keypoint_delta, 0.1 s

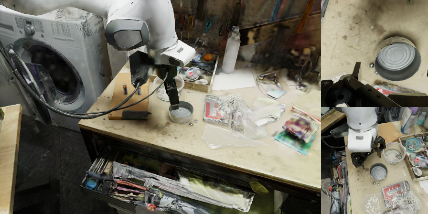R 45 524 591, 18 98 0, -14 3 99, 88. Camera 617, 1 68 73, 100 -1 0

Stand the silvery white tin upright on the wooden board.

R519514507502501504507496504
